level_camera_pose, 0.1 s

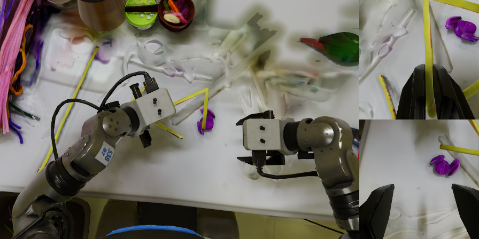R 147 688 46, -64 77 -2, -2 1 100, 59. L 1 733 114, 61 72 33, 40 8 -91, 7. Camera 795, 4 99 12, 100 -4 0
R537672261436577498498501600059 L500683279561572533540508409007

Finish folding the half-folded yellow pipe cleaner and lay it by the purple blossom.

R540670262436577499499501600060 L499684283539573557567520429000
